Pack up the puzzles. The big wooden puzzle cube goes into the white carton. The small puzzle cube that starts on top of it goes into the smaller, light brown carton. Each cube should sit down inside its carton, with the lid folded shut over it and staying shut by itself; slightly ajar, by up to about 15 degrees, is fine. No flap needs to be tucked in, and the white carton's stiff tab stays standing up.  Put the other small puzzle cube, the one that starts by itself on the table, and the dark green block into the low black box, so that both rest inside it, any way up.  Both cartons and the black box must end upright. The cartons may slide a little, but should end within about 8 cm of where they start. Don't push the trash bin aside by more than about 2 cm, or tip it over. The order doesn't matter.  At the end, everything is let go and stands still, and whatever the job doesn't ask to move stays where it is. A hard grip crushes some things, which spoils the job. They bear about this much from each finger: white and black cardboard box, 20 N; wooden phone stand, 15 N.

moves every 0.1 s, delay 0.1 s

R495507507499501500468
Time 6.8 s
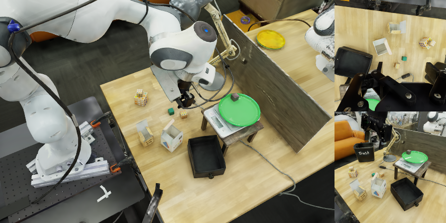C555 R510694405478597513453478586088e414585373

R490513515499502500468
R481524528498505500471
R474532539497508499481
R467539550496512499490
R462542556495514499500
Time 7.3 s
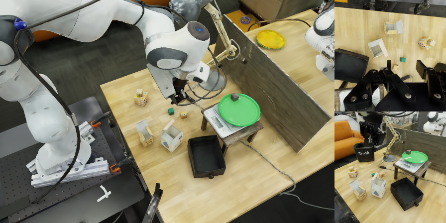C555 R504702414479597511458481589055e415585375

R459543558494517499500
R459544558493518499500
R459544557493520499500
R460545556493520498500
R462547555493520498500
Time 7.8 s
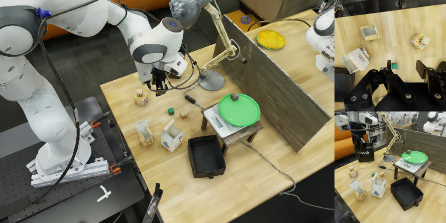C555 R489718436482598505476490597055e417586382

R462549554494520498500
R463551552495519499500
R464554550495518499500
R469553542496515499500
R473551536496512500500
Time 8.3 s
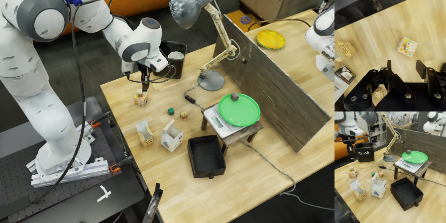C555 R476734454485599502495497600055e424589393

R483544524497509500500
R492537515498506500500
R499524508499504500500
R501513505
R501504504
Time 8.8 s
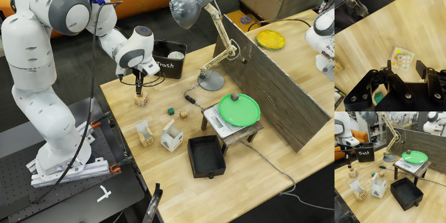C555 R470750461485599500503500600055e432594404

R501500504
R501499503
R500499502
hold
hold
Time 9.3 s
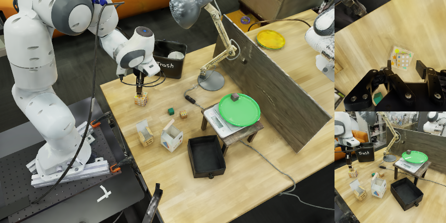C555 R471750462486599501504500600055e433595405

hold
hold
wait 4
R500506500500499500500
R500512501500498500500
R499517501
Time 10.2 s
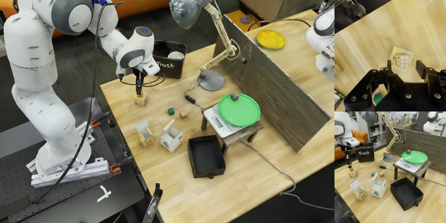C555 R470750462486599500504500600055e433596405

R499520501
R500515501
R501510501
R502505501
R502502501
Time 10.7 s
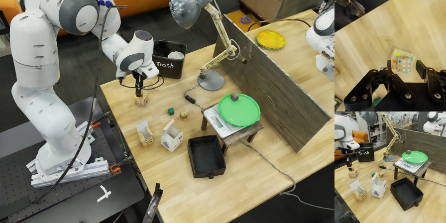C555 R469755462485599500504501600055e435597408

R502501501
R502501501
hold
hold
hold
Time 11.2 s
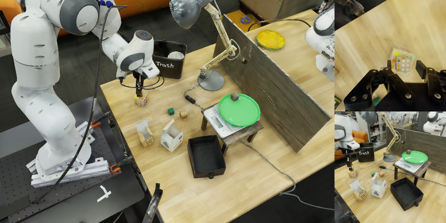C555 R470755462486599500504500600055e435598408

hold
hold
hold
hold
R500500499500500500460
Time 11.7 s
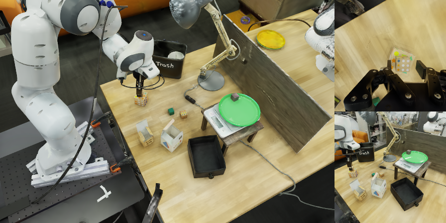C555 R470755463486599500503500600055e436598408

R500500499500500500460
R500500499500500500460
R500500499500500500460
R500500499500500500467
R500500499500500500471
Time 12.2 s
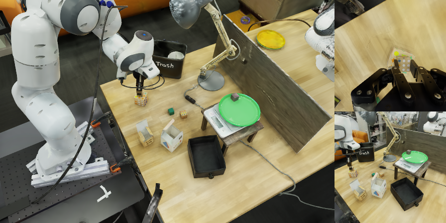C555 R470755463486599500502500600028e435598408

R500500499500500500472
R500500499500500500471
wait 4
R501489498
R503479498
R511471487500503500490
R518466476499506500490
R526462456499512500490
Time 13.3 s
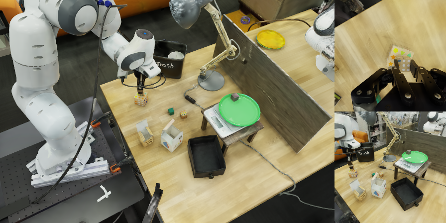C555 R473751462487599501505499600028e434596405

R531460441499516501490
R531461429499521501490
R529461423499525501490
R522464420500527502490
R516467419500528502490
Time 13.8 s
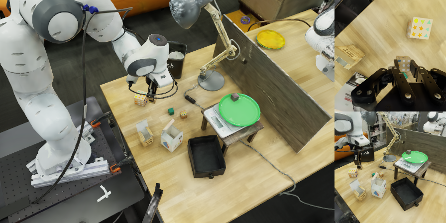C555 R488742440489599503527500596028e430591394

R506473421501528502490
R497479424501527502490
R482489437501522502490
R470497450500518502490
R459508470500513502490
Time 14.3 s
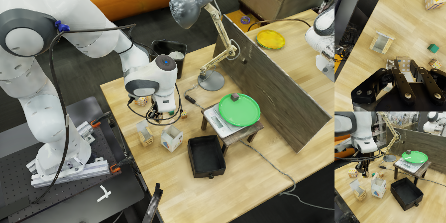C555 R492737408489599508556500583028e423587381

R454516485500510501490
R464521496500507500490
R474524502501506499490
R486516506501504499490
R494509506
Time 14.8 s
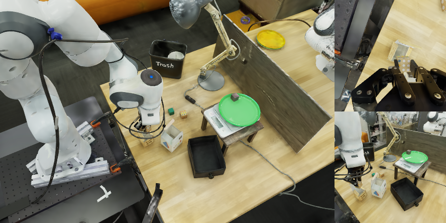C555 R480744403489599508562501578028e421586379

R499504505
R500500505
R501499505
R501499506
R500499505
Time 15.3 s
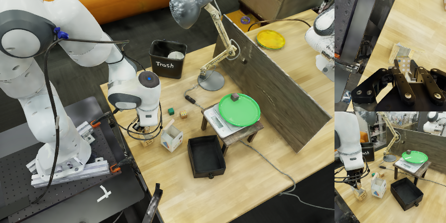C555 R480745403489599508563501578028e423587381

R500499504
R500499502
hold
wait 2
R501505502
R501511503
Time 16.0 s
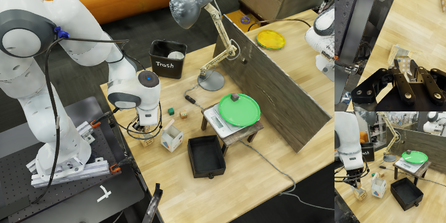C555 R480745404489599509563500578028e424587381

R501517503
R500522501
R501524500
R501525499
R502524498
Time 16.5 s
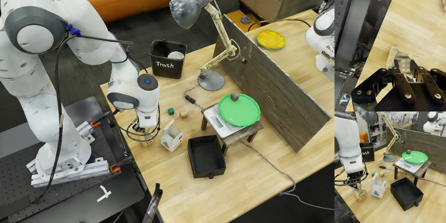C555 R479751405490599510563499577028e428589386

R501524498
R500522497
R500521496
R500515496
R501510496
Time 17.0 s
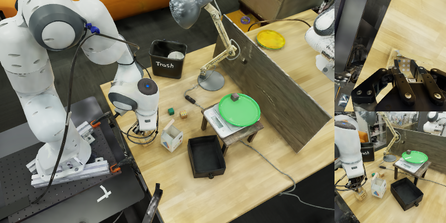C555 R479757406489599509563499578028e435592391

R502506496
R503503497
R502503497
R502502498
R501502498
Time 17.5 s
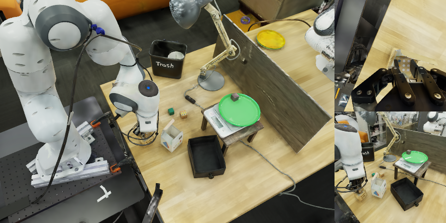C555 R479758405489599509563500578028e437593392

hold
hold
hold
hold
hold
R500500500500500500516
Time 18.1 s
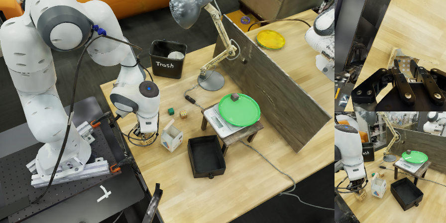C555 R479759405489599509563500578028e438593392

R500500500500500500516
R500500500500500500516
R500500500500500500509
hold
hold
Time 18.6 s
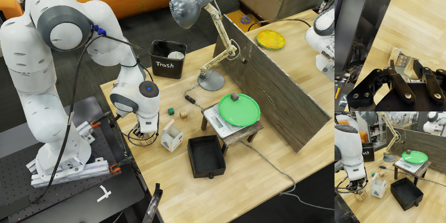C555 R479759405489599509563500578044e438593392

hold
hold
hold
hold
hold
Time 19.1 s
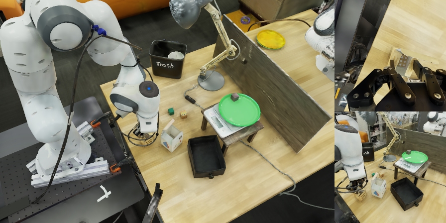C555 R479759405489599509563500578044e438593392

hold
hold
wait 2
R500488500500500500460
R500476500500500500460
R499458501500501500460
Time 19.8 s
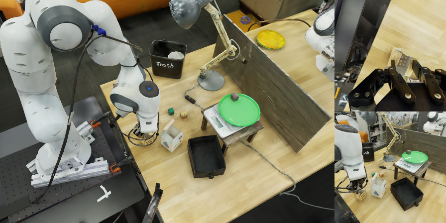C555 R481758404490599508562500579031e435592390

R494442503501502501469
R485440509502503501479
R477443514502503501488
R467459524502503501500
R461474531501503501500
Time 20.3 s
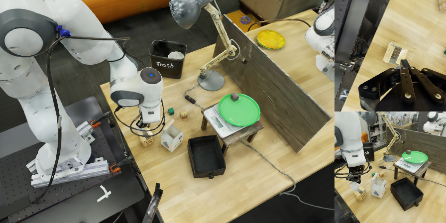C555 R481741407490599509562499579000e421587381

R461492532
R464504529
R475516517499502502500
R487525507499503501500
R500524492499503501500
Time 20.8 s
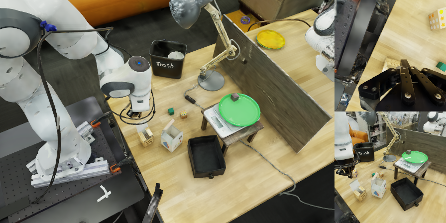C555 R472742417490599509562499578000e416586379

R509520481
R516516473
R522513471
R521517474
R518523477
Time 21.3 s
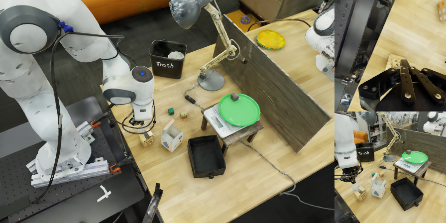C555 R477748409490599509563499577000e424588384

R512527485
R507529491
R504526496
R503522498
R503514499
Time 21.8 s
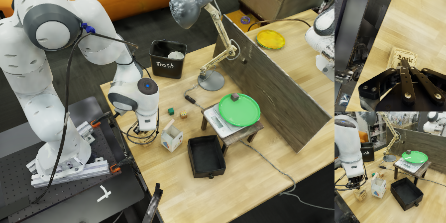C555 R479756405490599509563500577000e434591390

R503508500
R502503500
hold
hold
hold
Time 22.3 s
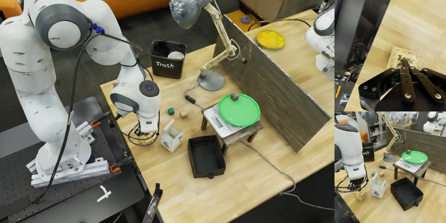C555 R480758404489599508563500578000e437593392

R500490501500500500540
R500480501500500500540
R498473512500500500540
R493468524501501501540
R485467544501500501540
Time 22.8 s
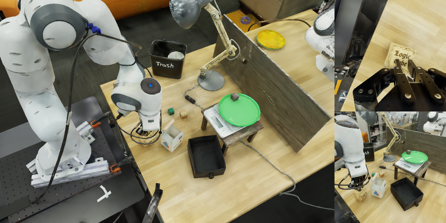C555 R483754406491599508562500579030e434591391

R481468557501499501540
R477478568499494499540
R476487575498490498535
R477498578496486497526
R480506579495485495517
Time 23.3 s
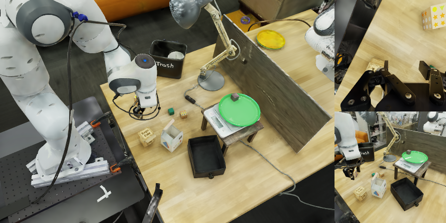C555 R478747428493599508554497584071e426589391

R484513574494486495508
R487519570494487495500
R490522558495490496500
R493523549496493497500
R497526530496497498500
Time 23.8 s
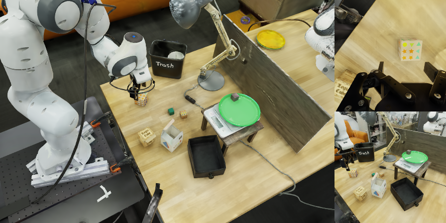C555 R471750457498600503535498594084e428593404

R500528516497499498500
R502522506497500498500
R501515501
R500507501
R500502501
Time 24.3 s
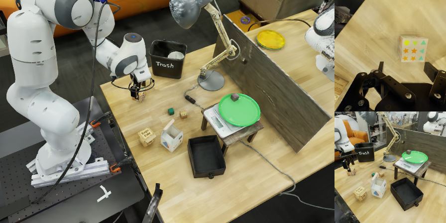C555 R471757461499600501533500594084e431598412

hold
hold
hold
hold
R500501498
